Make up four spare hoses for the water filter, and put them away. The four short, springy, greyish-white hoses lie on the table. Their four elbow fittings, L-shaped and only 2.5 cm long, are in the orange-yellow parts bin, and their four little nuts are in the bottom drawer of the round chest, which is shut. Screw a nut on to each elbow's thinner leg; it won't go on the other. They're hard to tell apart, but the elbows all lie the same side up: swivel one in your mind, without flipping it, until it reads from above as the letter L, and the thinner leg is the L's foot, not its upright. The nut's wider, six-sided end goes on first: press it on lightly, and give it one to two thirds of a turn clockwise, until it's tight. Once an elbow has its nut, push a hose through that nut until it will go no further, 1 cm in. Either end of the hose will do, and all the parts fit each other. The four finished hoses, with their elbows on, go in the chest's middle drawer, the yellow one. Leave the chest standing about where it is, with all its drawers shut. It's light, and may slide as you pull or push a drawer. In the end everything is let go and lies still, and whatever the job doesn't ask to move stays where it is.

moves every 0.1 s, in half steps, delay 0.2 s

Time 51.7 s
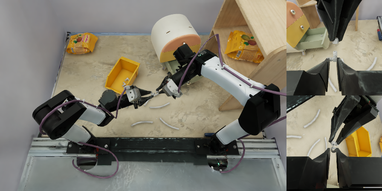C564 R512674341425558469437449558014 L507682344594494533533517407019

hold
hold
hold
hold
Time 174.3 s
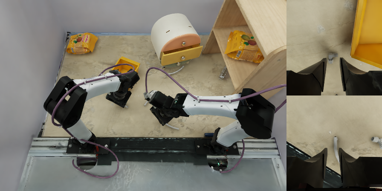C564 R519714324474593526573502568027 L469714347474595519543494590033

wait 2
R503474501503498501500
R506448504504496505500
R530434542504482500500
R550422579507466495500
R566432618504448490500
R579450628502434484500
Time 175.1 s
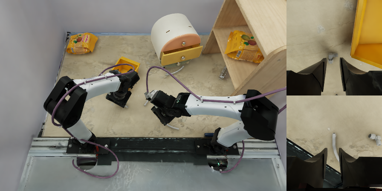C564 R523710328474593526571500570027 L469714347474595519543494590033

R583468622499420483500
R583480617498414484500
R580482616499410492500
R576478620502410499500
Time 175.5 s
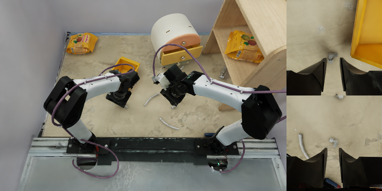C564 R538705350477595522554494584027 L469714347474595519543494590033

R571474620508410508500
R567474620511412511500
R551476598510422513500
R537478580511432515500
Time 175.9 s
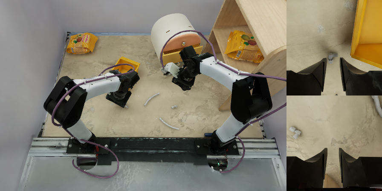C564 R551704368474595516528492596027 L469714347474595519543494590033

R510482541506450515500
R495482513501466513500
R484482498498478512500
R484480498498486512500
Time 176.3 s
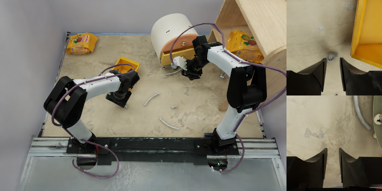C564 R559704381468594513502487599027 L469714347474595519543494590033

R485482500498490512500
R485484500498492512500
R487486499498494510500
R493492499499498507500
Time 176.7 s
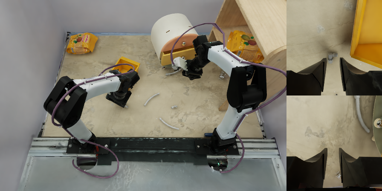C564 R558702381466593511497488599027 L469714347474595519543494590033

R497498497
hold
hold
R504502500
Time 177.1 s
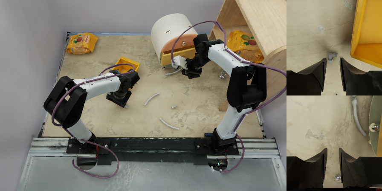C564 R556701381462592509495488599027 L469714347474595519543494590033

R504502500
hold
hold
hold
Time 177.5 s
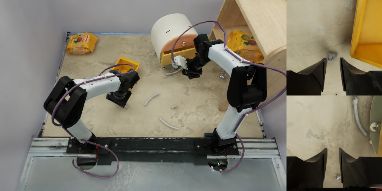C564 R557701381462592509496488599027 L469714347474595519543494590033

hold
R477504501511498500500 L505474496504502498500
R454506504522494502500 L510448494507506497500
R424508505536492503500 L513434495511520495500
R403496512547490504500 L514426497513534495500
R394482526559490506500 L510438498513552499500
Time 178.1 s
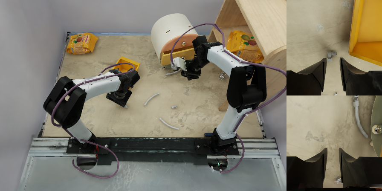C564 R553705379462592511493486599027 L471710348477595521545491589033

R395476539565494510500 L509454501510564504500
R413484551560498508500 L513464505512586508500
R427490558551502509500 L519466516516604508500
R450494568540504507500 L526462522524618510500
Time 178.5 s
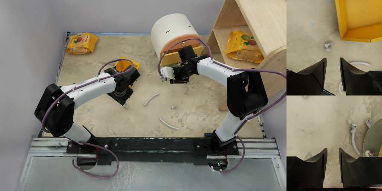C564 R537708378458587525484465592027 L472703347484594530565487575033

R467506568528506506500 L531464522529628512500
R479522560516506502500 L532470519535630518500
R484526554512506502500 L531476517540632523500
R485506547512506502500 L534476519546628528500
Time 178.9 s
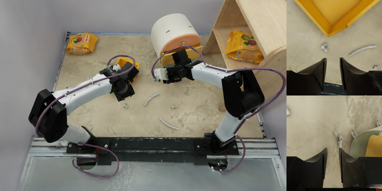C564 R531710385456583536485454588027 L476697350501590544595485528033

R483484542515504505500 L536472524553626530500
R485472537517504504500 L537470526561622533500
R487472531515504505500 L537466528567618535500
R490474528514504503500 L539462532574612537505
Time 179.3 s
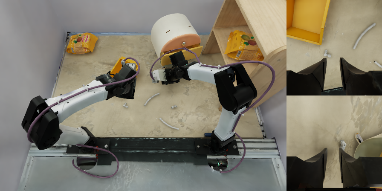C564 R531715387457583535485455588027 L479695351516583554597497476033

R489474526512504504500 L542458534581608538505
R490478524512504502500 L544456534586602540505
R494482518508504503500 L544452534593596542500
R498490510 L547446535600590543500
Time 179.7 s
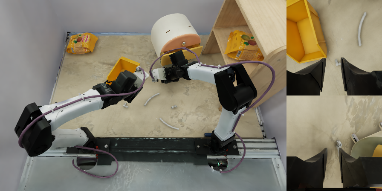C564 R530712389456581539486451586027 L482692354535569564564532431038

R498498501 L547442535604584543500
L547434535609578544500
L549426534613574542500
L547422530611568539500
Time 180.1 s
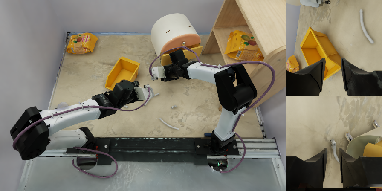C564 R530711391456580541488449585027 L486691357548553570521571432039

L547424526608564536500
L542430517593554526500
L531432513579544519500
L524434505559530506500
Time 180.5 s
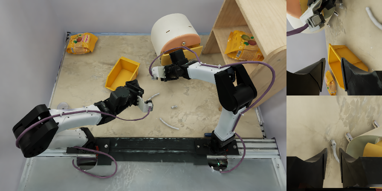C564 R530711391456580542488449585027 L491688361561535571484593467039

L517442499540520498500
L511458495526512494500
L504474494517508493500
L500482496512506493500
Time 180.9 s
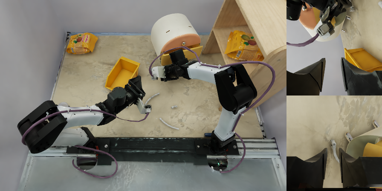C564 R530711391456580542488449585027 L494682362567525570477597488039

L500486494508506494500
L498490496506504493500
L499486498506502493500
L500486500504502494500
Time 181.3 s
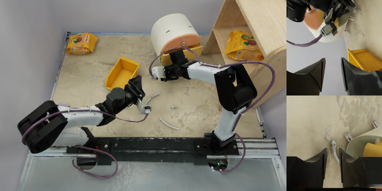C564 R530711391456580541488449585027 L494682362569522569477597491039

L500490500
L500496500
L500498500
hold
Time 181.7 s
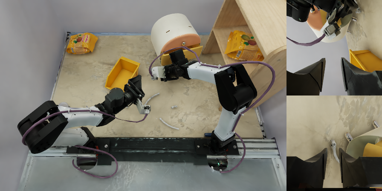C564 R530711391456580541488449585027 L494680362570519568480598493039

hold
R502508504501498497500
R500516511
R500524515505498496500
R498530520507498495500
R499536524507500495500
R500538526508500492500
R503532523508500492500
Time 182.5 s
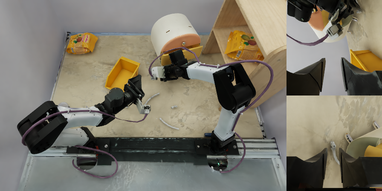C564 R529713392456579542488448585027 L494680362571519568480598494039

R501524519507498495500
R502516516507498495500
R502516514507498495500
R505518511504498494500
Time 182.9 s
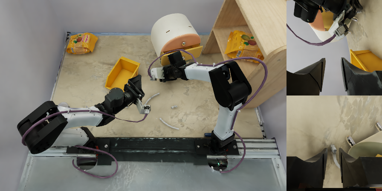C564 R529716394457579544488447584027 L494680362570519568480598494039

R506518508502500495500
R505516507
R505514507
R505514507
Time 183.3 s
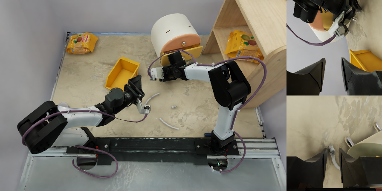C564 R529716395457579544487446583027 L494680362570520568479598493039

R505512507
R504508505
R503508501
R504506498
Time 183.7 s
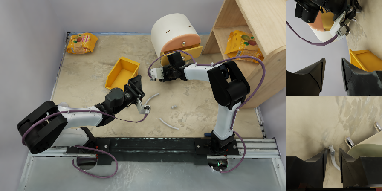C564 R529717396458579545487445583027 L494680362570520568479598493039

R504506498
R503506497
R503506497
R503506497
R503506497
R503506497
R503506497
R504506494497500499489
R505506491497500499489
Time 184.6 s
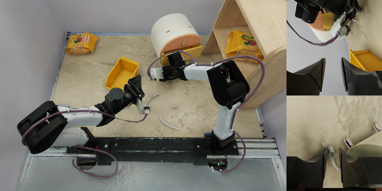C564 R529717396458578546486445582027 L494680362570520568479598493039

R505504491499500498476
R504500494500500500484
R502500495500500500491
R502500495500500500492
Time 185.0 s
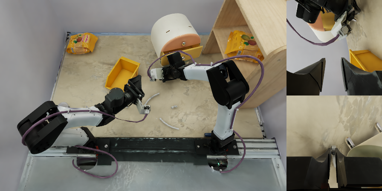C564 R529718396458579545486446583009 L494680362570520568479598493039

R502500495500500500492
R509490479
R513480464
R519466442500508500492
R522452428498516501492
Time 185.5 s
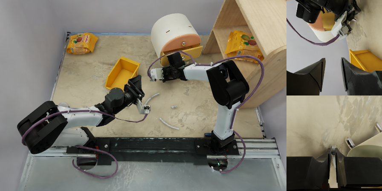C564 R529718395458579545486445582009 L494680362570520568479598493039

R523430419499528503492
R522406422502538506492
R528378443499536509492
R535364459493534509492
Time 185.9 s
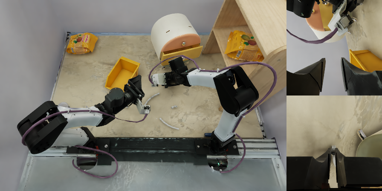C564 R533713382464582545490448585009 L494680362570520568479598493039

R541356485482526509492
R538346504479520511492
R535340516475514513492 L524500510
R528348510470508512492 L545504520501498497500
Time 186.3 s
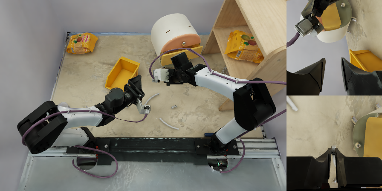C564 R537694379468583546502452588009 L494680362570520568479598493039

R514362507464504513492 L582508535502496495500
R504384509459500510492 L604508543503494492500
R503414501460500508492 L614500550506492489500
R503430492464500508492 L614488555508490484500
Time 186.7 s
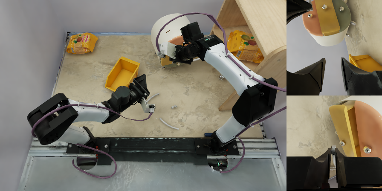C564 R540668388465584541509459591009 L504684365570523567476597492039

R505460474472498505492 L612488556508490482500
R502476469481498506492 L611496554504490483500
R502488469487498505492 L610502552503490486500
R499488481493498505492 L612508551502490488500
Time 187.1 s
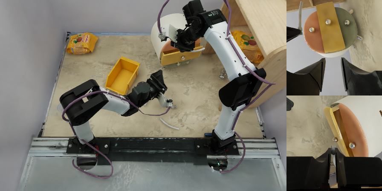C564 R540661390464588532510470595009 L522684373570518569480598495039

R496482491499498507492 L608514553500490489500
R495480498501500508492 L606522552499492492500
R494482500503500507492 L579530554497492497500
R496486502502500506492 L553534554494494500500
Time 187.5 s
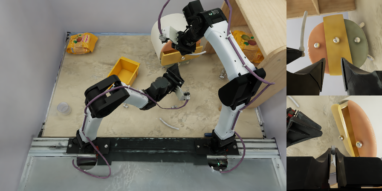C564 R540661387464589526510475596009 L544682383569509572488599499039

R498492501 L527534554493496503500
R499492503 L516530554493496503500
R501496502 L503530544493496503500
L497530529493498503500
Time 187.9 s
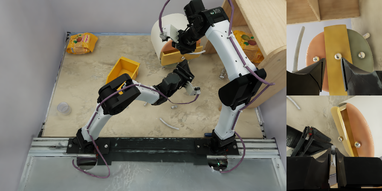C564 R540660387462588527510475596009 L552683389568508573489599499039

L498532510493500503500
L501530502494502502500
L501528502494502502500
L501528502494502502500
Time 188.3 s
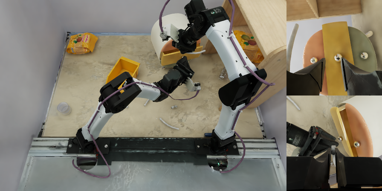C564 R540659387462588527510475596009 L551683393567509574489599499039

L501524502494502502500
L499518503
L499508503
L497500503
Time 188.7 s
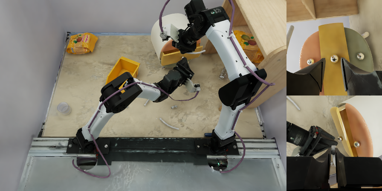C564 R540659387462588527510475596009 L552687393567511573488599497039

hold
hold
hold
hold
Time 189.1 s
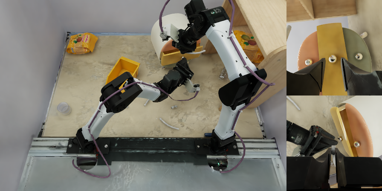C564 R540659387462588527510475596009 L552687393567511573488599496039

hold
L498498510
L498498520
L495496530
L497496534
L497498529
L500502526
L503502514
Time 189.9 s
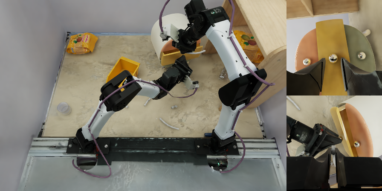C564 R540659387462588527510475596009 L550686398567511574488599496039

L505502507
L502500504
L502500504
L502498504
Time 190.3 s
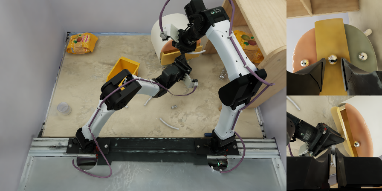C564 R540659387462588527510475596009 L550687400567511573488599495039

L502498504
L499498503502500499462
L499498503502500499462
L499498503502500499475
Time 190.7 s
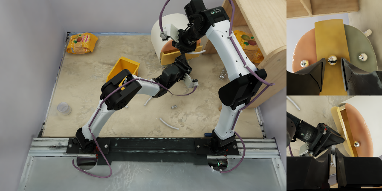C564 R540659387462588527510475596009 L551687400568511573488599496026

L498500501500500500480
L498500501500500500480
L498500501500500500480
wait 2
L504500483
L510500466500502500490
L516500444500504500490
L521500424500506500490
L524500406500508500490
